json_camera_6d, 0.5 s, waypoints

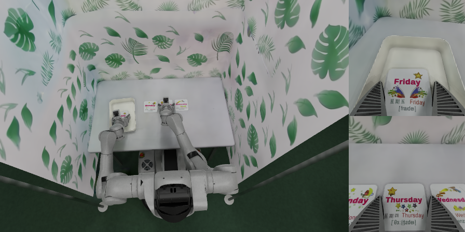R -59 -83 1555, -3 -28 96, 100 -4 2, 102. L -380 8 1496, -16 -25 95, 97 -21 11, 107. Camera 1351, 1 -47 -88
{"right": {"position": [-0.059, -0.083, 1.555], "rotation": [-0.035, -0.960, -0.277, 0.999, -0.042, 0.021], "gripper": 0.102}, "left": {"position": [-0.380, 0.008, 1.496], "rotation": [-0.170, -0.946, -0.278, 0.972, -0.207, 0.111], "gripper": 0.107}}

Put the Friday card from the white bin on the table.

{"right": {"position": [-0.059, -0.082, 1.554], "rotation": [-0.036, -0.960, -0.277, 0.999, -0.045, 0.027], "gripper": 0.102}, "left": {"position": [-0.380, 0.008, 1.497], "rotation": [-0.167, -0.947, -0.275, 0.972, -0.206, 0.116], "gripper": 0.099}}
